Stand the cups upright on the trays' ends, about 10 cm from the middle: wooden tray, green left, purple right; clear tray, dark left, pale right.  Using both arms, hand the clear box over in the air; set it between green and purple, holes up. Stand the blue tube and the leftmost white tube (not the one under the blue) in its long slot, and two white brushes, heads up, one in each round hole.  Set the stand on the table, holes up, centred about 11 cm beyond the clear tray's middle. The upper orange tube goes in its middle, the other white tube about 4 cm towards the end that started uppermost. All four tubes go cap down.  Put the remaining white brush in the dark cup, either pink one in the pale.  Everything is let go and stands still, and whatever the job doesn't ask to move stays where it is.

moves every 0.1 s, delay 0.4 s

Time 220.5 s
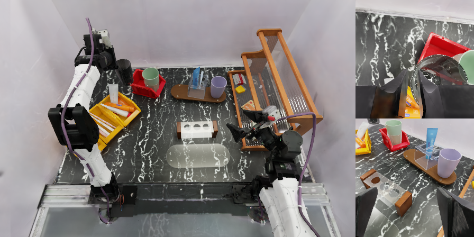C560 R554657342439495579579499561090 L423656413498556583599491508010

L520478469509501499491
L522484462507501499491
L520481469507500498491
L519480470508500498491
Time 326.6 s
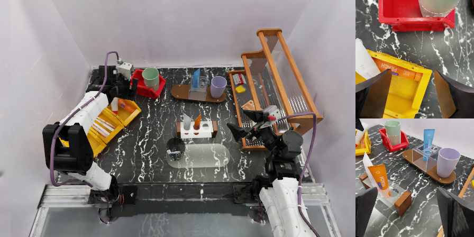C560 R555657342440495580580500560090 L437678391514568572597506476063

L473502509496479508500
L475500507497481507500
L476497511498482507500
L481497508499485506500
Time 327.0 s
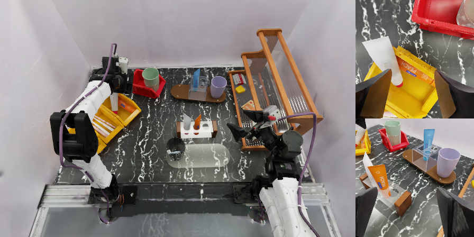C560 R555657342440495580580500560090 L427681398490574567599516497063

L483498505499486505500
L484497504500487505500
L485496506500488505500
L485496507500488505500
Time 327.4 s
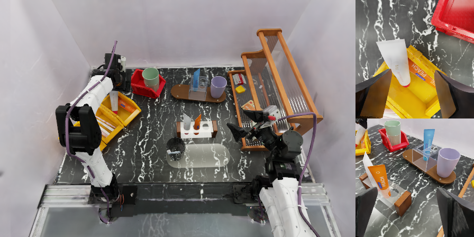C560 R555657342440495580580500560090 L422683400477576561597522509063

L487496505500490504500
L487496504500490504500
L487496503500489504500
L488495504501490503500
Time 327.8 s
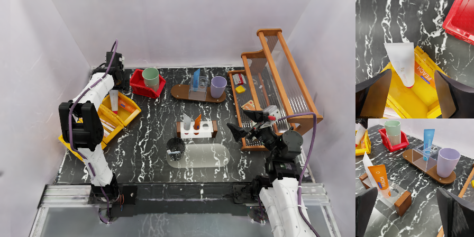C560 R555657342440495580580500560090 L420684402471576558596525514063

L490495503501492503500
L492495501502493502500
L493494501502494502500
L494493502502495502500
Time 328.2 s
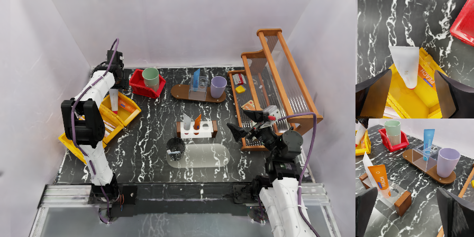C560 R555657342440495580580500560090 L417684403467576555594528519063

L495493502502495502500
L495493502502495502500
L495493502503495502500
L495494502503495502500
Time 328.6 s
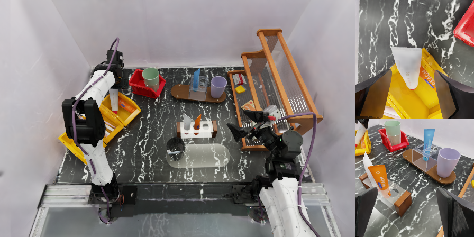C560 R555657342440495580580500560090 L417684403466577554594528520063

L495494502503495502500
L495494502502495502500
L495494502503495502500
L495494502503495502500
L495494502503495502500
L495494502503495502500
L495494503503495502500
L496494503502496501500
L497495503502497501500
L498495503
L499497502
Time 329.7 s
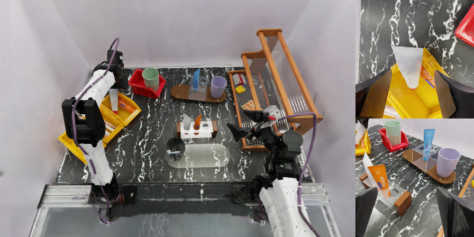C560 R555657342440495580580500560090 L416684402464576554593529521063

L499497502
L499497502
L499497502
L499497502
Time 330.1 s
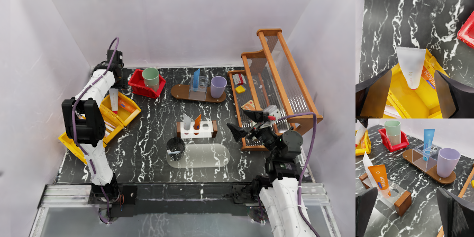C560 R555657342440495580580500560090 L416684403463575554593529523063

L500497502
L500498502
hold
hold
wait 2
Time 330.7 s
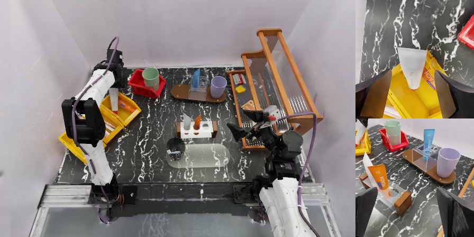C560 R555657342440495580580500560090 L415682403462574555592529525063

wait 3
L497507504500501499500
L493514508500501497500
L489520513
L488522517500501497500
L491517518502502498500
L496510518503503498500
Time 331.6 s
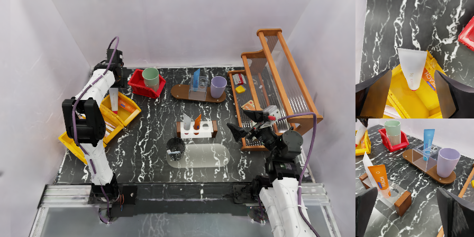C560 R555657342440495580580500560090 L414685404462575553592529525063

L500502514504504499500
L501497512504504499500
L501496510504504499500
L501497508503504499500
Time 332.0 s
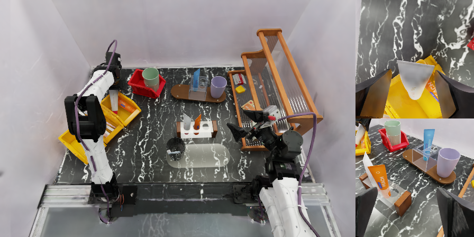C560 R555657342440495580580500560090 L411692406461577551592529526063

L501497507503504499500
L500497506502504499500
L500498506502503499460
L500498506502503499460
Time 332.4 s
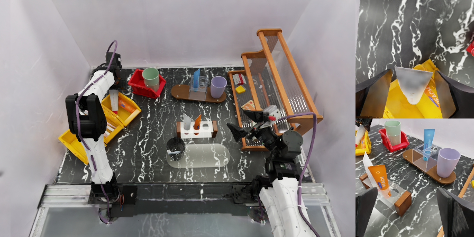C560 R555657342440495580580500560090 L411692407462576552592528526063

L500498506502503499460
L501498506502503499460
L501498506502503499460
L501498506502503499460
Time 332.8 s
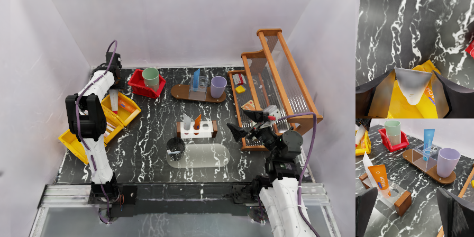C560 R555657342440495580580500560090 L411692407462576552592528526044

L501498506502503499490
L501498506502503499490
L505490505502503499490
L509482505502503499490
